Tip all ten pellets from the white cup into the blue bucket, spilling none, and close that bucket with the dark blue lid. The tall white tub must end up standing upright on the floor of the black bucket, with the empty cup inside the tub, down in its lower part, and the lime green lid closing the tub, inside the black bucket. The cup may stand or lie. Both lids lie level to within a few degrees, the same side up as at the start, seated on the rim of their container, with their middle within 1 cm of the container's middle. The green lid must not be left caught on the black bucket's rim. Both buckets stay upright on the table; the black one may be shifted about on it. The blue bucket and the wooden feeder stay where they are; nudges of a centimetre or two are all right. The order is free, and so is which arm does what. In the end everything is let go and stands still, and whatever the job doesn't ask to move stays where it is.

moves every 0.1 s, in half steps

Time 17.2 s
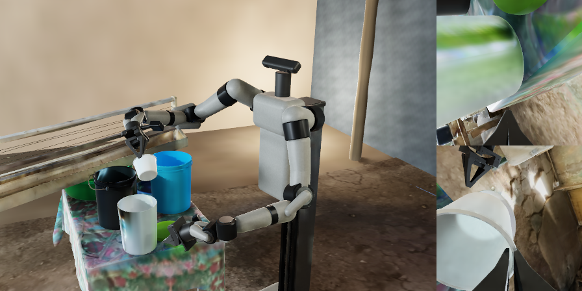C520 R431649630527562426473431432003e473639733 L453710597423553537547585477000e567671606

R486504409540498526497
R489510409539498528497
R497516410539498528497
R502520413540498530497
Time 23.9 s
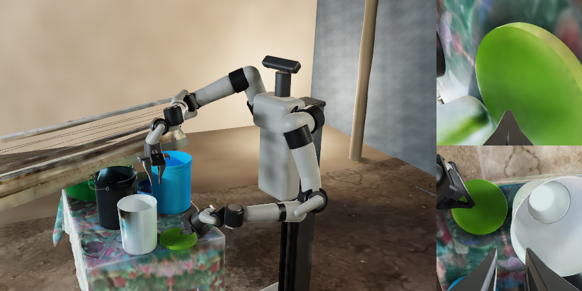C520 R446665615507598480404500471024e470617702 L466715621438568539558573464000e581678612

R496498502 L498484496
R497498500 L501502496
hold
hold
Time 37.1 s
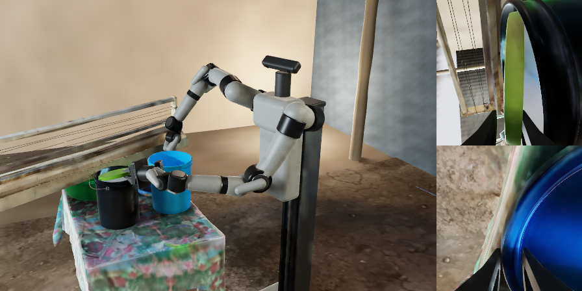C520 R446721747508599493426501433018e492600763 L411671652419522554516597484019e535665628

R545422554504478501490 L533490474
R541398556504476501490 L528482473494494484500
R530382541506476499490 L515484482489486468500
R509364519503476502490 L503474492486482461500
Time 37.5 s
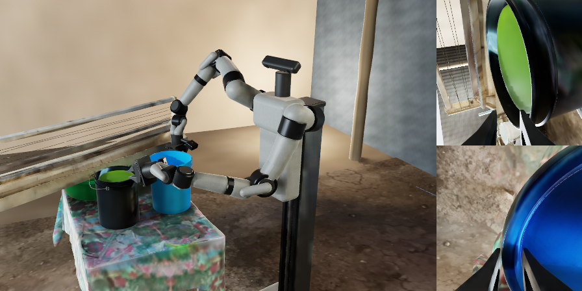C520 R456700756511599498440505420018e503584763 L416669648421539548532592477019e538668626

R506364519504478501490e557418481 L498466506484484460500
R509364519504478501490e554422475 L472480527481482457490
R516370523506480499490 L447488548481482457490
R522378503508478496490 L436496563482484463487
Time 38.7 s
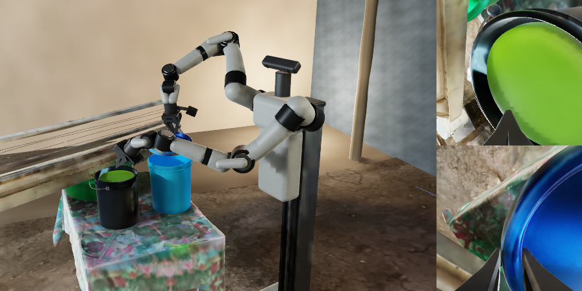C520 R453656721510599514486515402018e510566755 L403669660440576524570565471000e521650634

R497504396503484495490
R501504440501490496490
R508504479
R508502503
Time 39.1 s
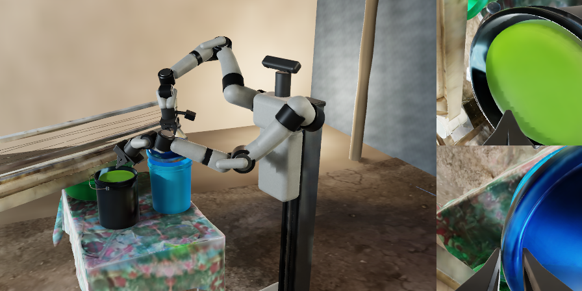C520 R452657710510598515493516401018e503570755 L403669659440576524571565472000e522650634

R504498501
R504496501
R504496501
hold
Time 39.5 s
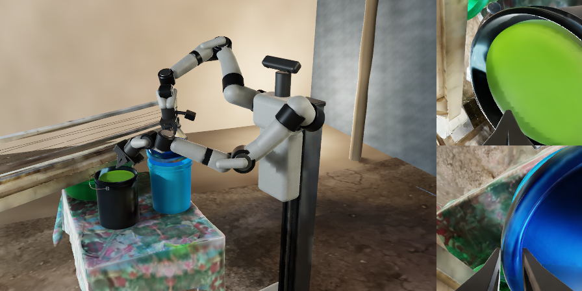C520 R452657710510598515493516402018e503570755 L403669659440576524571565472000e522650634

hold
hold
R500516500 L513480495500500500514
R500532503501502498490 L530458489500500500512
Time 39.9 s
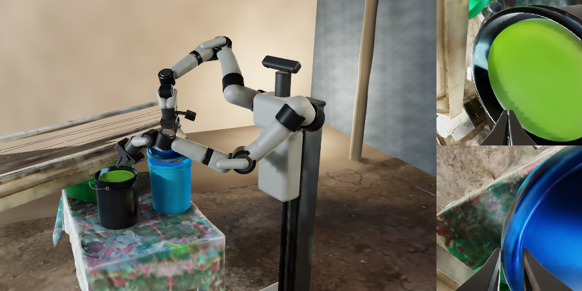C520 R452658711511598516493517402018e503570755 L405665659439576524570565471006e523651633

R500536500 L540456484502498501527
R501534496 L549472483501498498518
R500524500 L552484478501500496527
R500520507496500499490 L551480477500500497519
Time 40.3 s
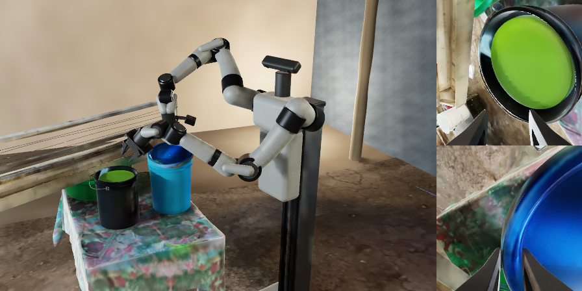C520 R453663711512598516492517402018e501572756 L413657656439576524570565471034e527656630

R500516510494498501490 L529488486501500498510
R501516513494498501490 L511504495e509498480
R500520510489498502490 L501512498e505492479
R498526506484498501490 L499506494
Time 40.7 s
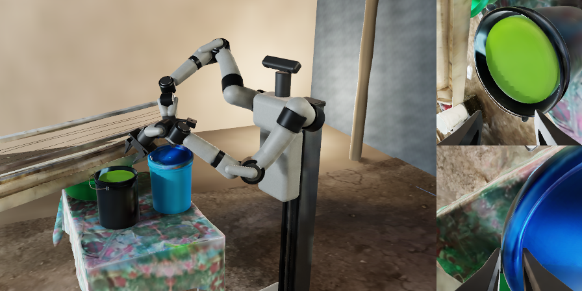C520 R453667712511599509492510401018e501573756 L417656654440576524571565472044e529657627

R498530503482498502490
R499530502480498503490
R499518502487500501490
R499504502 Le503494490
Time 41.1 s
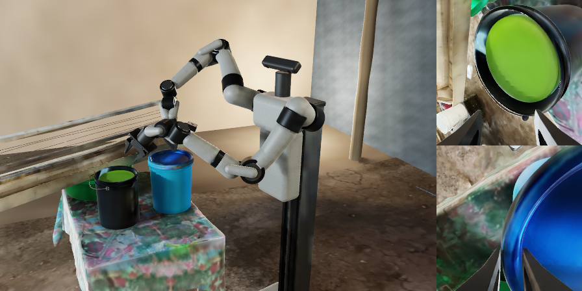C520 R453672713511599499491500400018e502573757 L417656654440576524571565472044e529657626

Le501494491
hold
hold
hold
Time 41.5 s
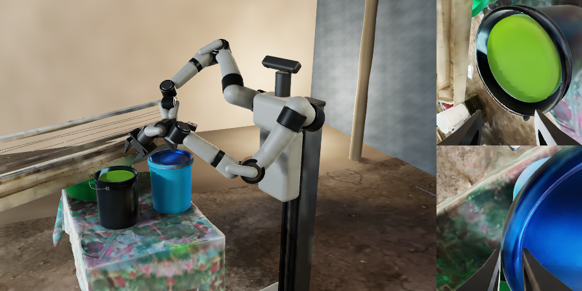C520 R453672713511599499491500400018e502573757 L417656654440576524570565472044e529656626

R498500499500498500514
R498500499502498501513
R500474500500498500512
R500448500
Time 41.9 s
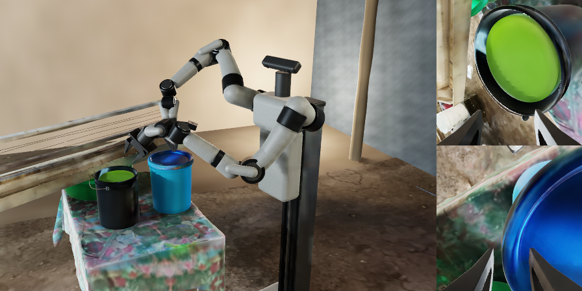C520 R454671713512599499493499400029e502573757 L417656654440576524571565472044e529656625

R495414511500502503512
R494396525502502504512
R495394528502502504515
R497402525500502503510
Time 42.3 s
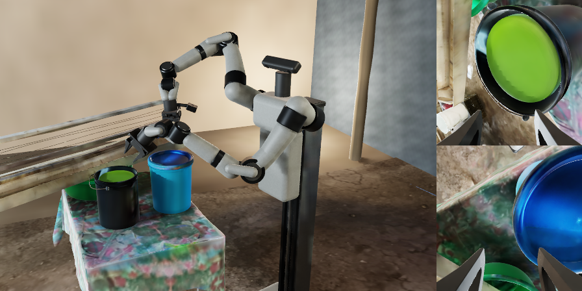C520 R454650716511599498493499400046e510565755 L417656654440576524571565472044e529656625

R498444516502502501506
R498480506
hold
hold
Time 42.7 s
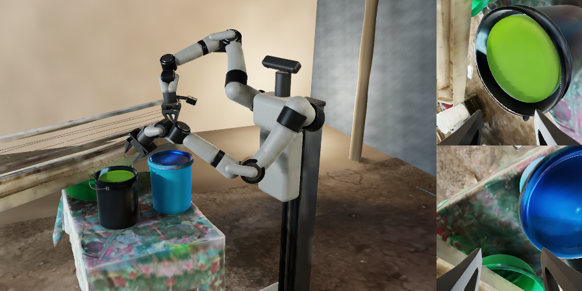C520 R453645718509600499492500400049e513563754 L417656654440576524571565472044e529656625

hold
hold
hold
hold
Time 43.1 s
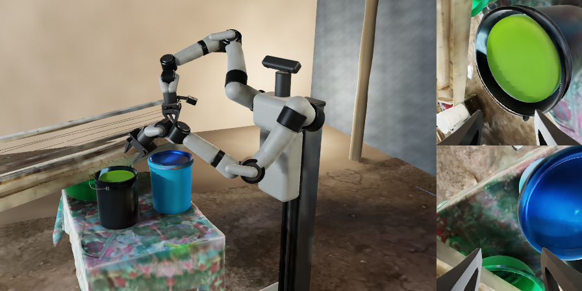C520 R453645718510599499493500400049e513563754 L417656654440576524571565472044e529656625

hold
hold
hold
hold
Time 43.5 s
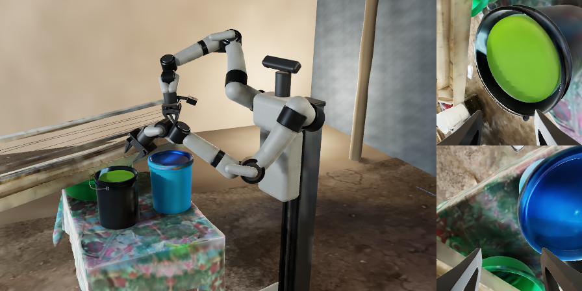C520 R453645718510599499493500400049e513563754 L417656654440576524571565472044e529656625

hold
hold
hold
hold
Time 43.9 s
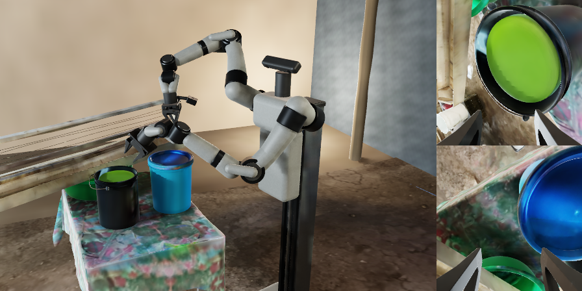C520 R453645718510599499493500400049e513563754 L417656654440576524571565472044e529656625

hold
hold
hold
hold
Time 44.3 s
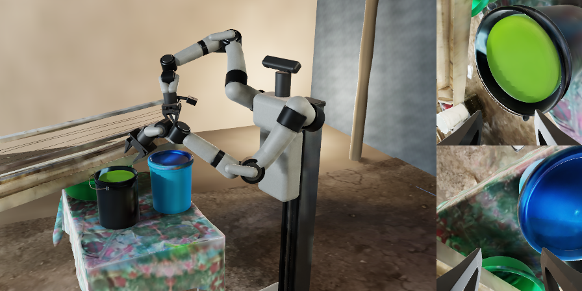C520 R453645718510599499492500400049e513563754 L417656654440576524571565472044e529656625

done
